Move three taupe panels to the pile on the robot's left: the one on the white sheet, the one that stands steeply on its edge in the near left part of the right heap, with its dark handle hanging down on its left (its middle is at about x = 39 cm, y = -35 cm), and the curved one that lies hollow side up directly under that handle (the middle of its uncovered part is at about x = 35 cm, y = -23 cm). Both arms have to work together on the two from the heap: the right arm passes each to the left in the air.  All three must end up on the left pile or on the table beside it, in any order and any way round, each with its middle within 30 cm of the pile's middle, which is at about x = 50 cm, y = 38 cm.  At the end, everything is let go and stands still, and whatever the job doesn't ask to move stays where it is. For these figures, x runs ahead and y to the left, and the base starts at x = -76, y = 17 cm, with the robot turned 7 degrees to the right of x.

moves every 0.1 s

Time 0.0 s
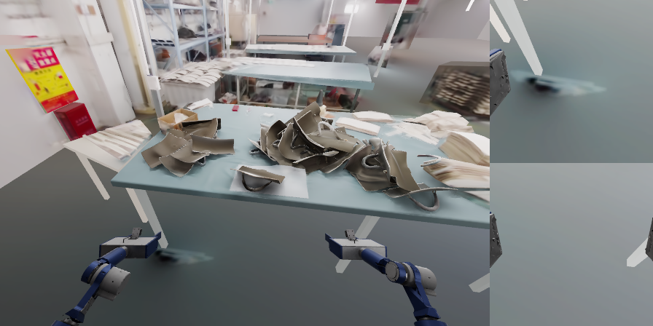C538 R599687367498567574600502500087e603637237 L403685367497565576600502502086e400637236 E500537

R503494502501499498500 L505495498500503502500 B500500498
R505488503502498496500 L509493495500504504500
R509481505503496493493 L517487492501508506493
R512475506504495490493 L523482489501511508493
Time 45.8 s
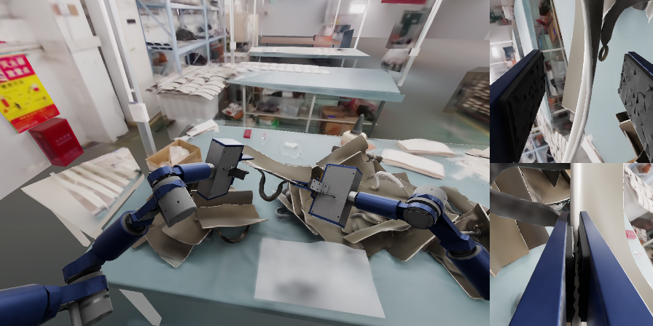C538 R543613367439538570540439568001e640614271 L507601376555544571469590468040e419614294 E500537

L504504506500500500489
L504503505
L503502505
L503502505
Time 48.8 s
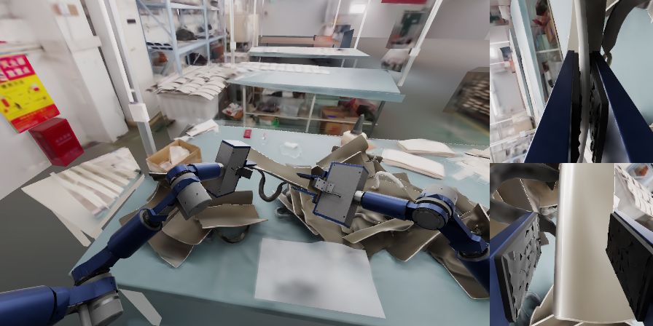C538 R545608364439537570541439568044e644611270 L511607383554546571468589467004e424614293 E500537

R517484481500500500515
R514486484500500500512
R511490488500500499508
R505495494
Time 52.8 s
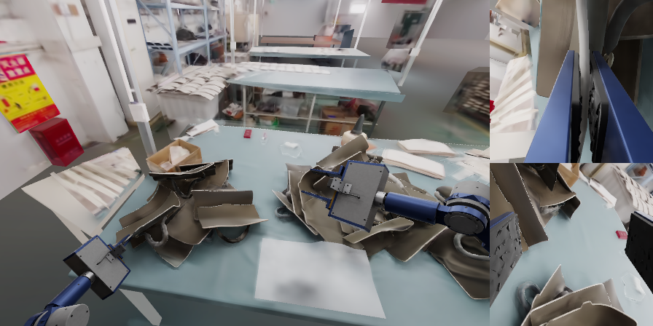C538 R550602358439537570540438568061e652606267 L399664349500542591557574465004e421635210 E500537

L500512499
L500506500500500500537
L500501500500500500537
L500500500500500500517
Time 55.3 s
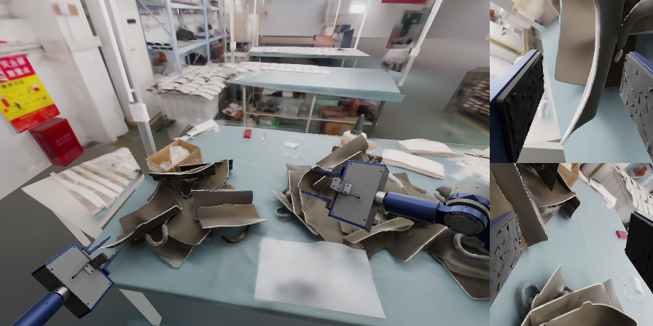C538 R550602358439537570540438568061e652606267 L398651335500542591557574466044e421630198 E500537

hold
hold
hold
hold
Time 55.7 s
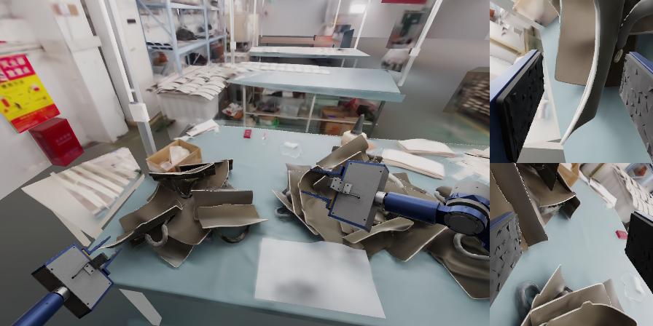C538 R550602358439537570540438568061e652606267 L398651335500542591557574466044e421630198 E500537

done
